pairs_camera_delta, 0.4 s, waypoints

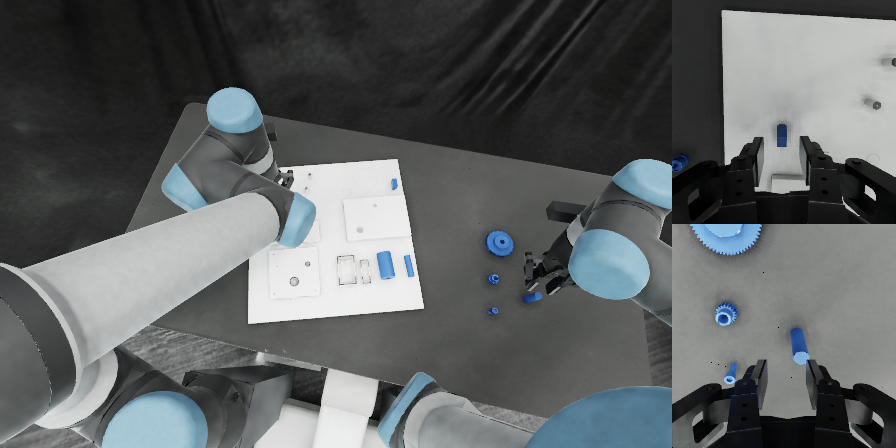R 411 120 668, -1 61 80, 98 17 -11, 31. L -154 -64 773, 0 38 93, 99 -14 5, 29. Camera 758, 0 -37 -93

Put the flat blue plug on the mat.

R: position x=+0 y=+0 z=+0 grip=+1 | L: position x=+0 y=+11 z=+26 rotation rx=-0.1 ry=+0.1 rz=+1.0
